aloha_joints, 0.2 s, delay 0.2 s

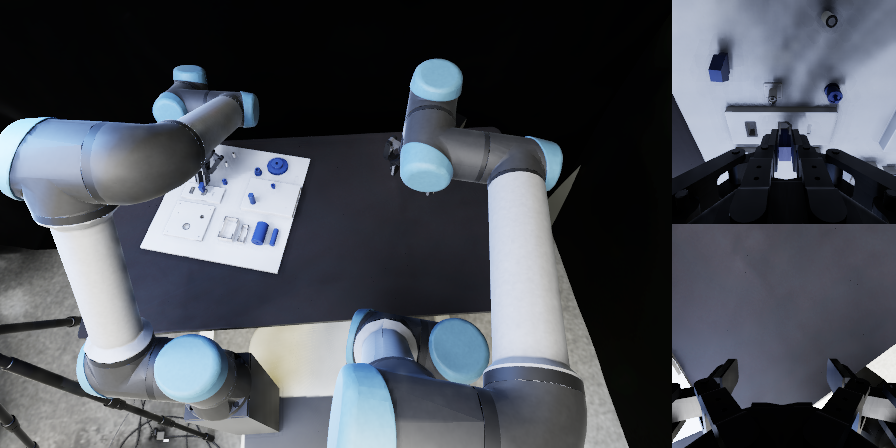R joints -194 -116 121 -99 -91 26, 344 -203 284, 7 -4 -100, -64 -77 -1, 78. L joints -188 -60 93 -99 -87 6, 546 325 58, -39 11 -91, -25 -97 -1, 11. Camera -166 -8 1007, 49 -3 -87, -6 -100 0
[-3.278, -1.052, 1.629, -1.733, -1.513, 0.110, 0.13, -3.384, -2.028, 2.103, -1.724, -1.593, 0.454, 0.92]

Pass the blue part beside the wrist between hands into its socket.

[-3.278, -1.052, 1.629, -1.733, -1.513, 0.110, 0.00, -3.584, -2.055, 2.021, -1.537, -1.576, 0.322, 1.00]
